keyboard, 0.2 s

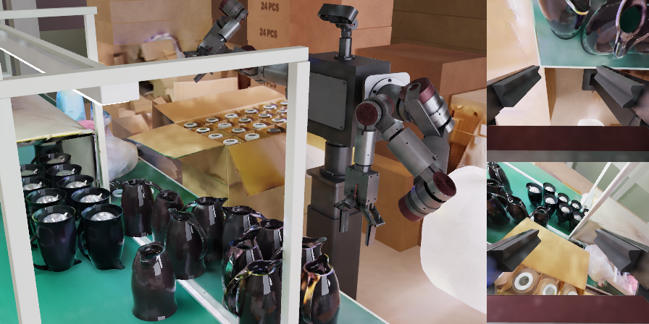R -227 439 2196, -64 61 -46, -75 -37 55, 82. L 303 713 1347, -2 100 -2, -58 0 82, 83. Camera 936, 0 34 94, 100 0 0

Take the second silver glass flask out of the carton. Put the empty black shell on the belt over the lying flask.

R> d1 f4 s2 i1 q3 l1 L> a8 r10 w1 k1 e1 j1
